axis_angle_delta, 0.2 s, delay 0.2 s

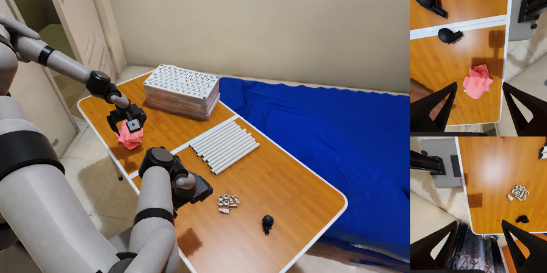R 303 -180 181, -1 -1 -100, 100 1 -1, 89. L 313 266 122, -1 0 -100, -100 7 1, 89. Camera 134 -507 860, 40 56 -73, 82 -58 0

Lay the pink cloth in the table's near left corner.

right gripper: 8.9
left position: 0.3 1.0 -1.0; rotation: -0.38 -0.58 -0.72 0.6
